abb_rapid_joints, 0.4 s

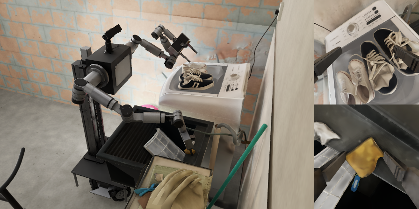R joints -19 82 28 -33 63 70 -11, 632 -217 14, 26 16 -95, 53 -85 0, 63. L joints -149 -81 118 -140 -17 142 -12, 473 378 367, 79 1 -62, -28 -88 -37, 92. Camera 870 -1474 1223, -28 78 -56, 94 34 0
T_ROB_R: MoveAbsJ [-18.6,81.6,28.1,-33.4,62.6,70.1,-11.4], vmax, fine, tool0;
T_ROB_R: g_MoveTo 62.7;
T_ROB_L: MoveAbsJ [-149.0,-80.8,117.5,-140.2,-17.4,141.5,-12.4], vmax, fine, tool0;
T_ROB_L: g_MoveTo 92.0;

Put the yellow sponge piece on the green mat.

T_ROB_R: MoveAbsJ [-17.1,80.9,27.9,-35.4,63.1,72.1,-10.2], vmax, fine, tool0;
T_ROB_R: g_MoveTo 58.5;
